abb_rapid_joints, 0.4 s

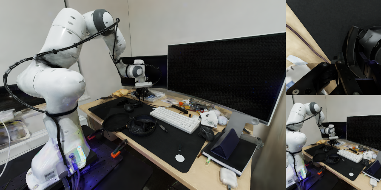R joints 17 34 -9 -109 7 144 -47, 629 88 51, 1 0 -100, -76 65 0, 27. Camera -133 -500 444, 75 56 -34, 59 -81 -4
MoveAbsJ [16.6,33.6,-9.1,-109.0,7.3,143.5,-47.3], vmax, fine, tool0;
g_MoveTo 26.9;

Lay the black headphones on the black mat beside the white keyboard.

MoveAbsJ [17.6,23.7,-10.2,-109.2,4.6,133.3,-45.8], vmax, fine, tool0;
g_MoveTo 84.5;
